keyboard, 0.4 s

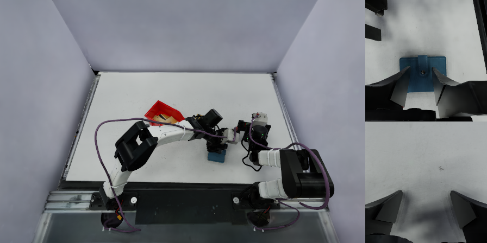R 336 832 444, 17 46 87, 98 1 -19, 95. L 181 804 337, 74 66 -17, -22 -1 -98, 40. Camera 857, 0 86 51, 100 0 0

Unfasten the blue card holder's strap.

L> f11 x1
